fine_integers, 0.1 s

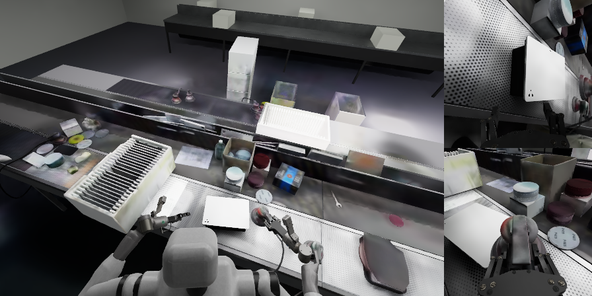R 362 -363 202, 83 50 -26, 52 -86 -1, 39. L 389 124 173, 45 -62 -64, 5 -70 71, 72. Camera -123 -56 1286, 70 -4 -72, -2 -100 3
36248,-36259,20219,-21768,-5979,-16716,3924,38949,12394,17342,23085,2838,5309,7240

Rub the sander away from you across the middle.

34839,-40440,19651,-22549,-4670,-17441,0,38941,12362,17389,23070,2835,5285,7240
